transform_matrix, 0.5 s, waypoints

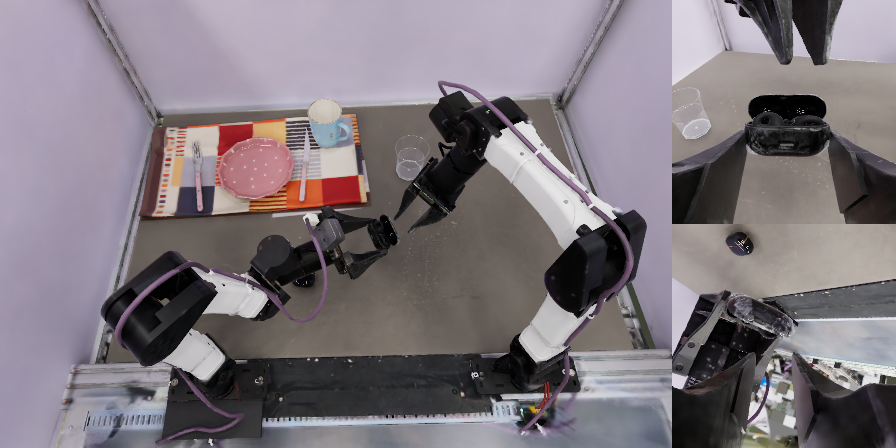R 237 -77 234, -10 47 -88, -61 -73 -32, 32. L 228 -15 189, 34 -93 14, -93 -36 -8, 67. Camera -179 29 951, 50 3 -87, -1 -100 -5
right matrix: 0.789 -0.606 -0.101 0.237 -0.500 -0.729 0.468 -0.077 -0.357 -0.319 -0.878 0.234; gripper: 0.032
left matrix: -0.128 -0.931 0.342 0.228 0.104 -0.356 -0.929 -0.015 0.986 -0.083 0.143 0.189; gripper: 0.067

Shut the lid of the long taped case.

right matrix: 0.978 -0.170 -0.125 0.244 -0.077 -0.840 0.538 -0.069 -0.196 -0.516 -0.834 0.241
left matrix: -0.126 -0.928 0.351 0.228 0.100 -0.364 -0.926 -0.015 0.987 -0.081 0.139 0.186; gripper: 0.027
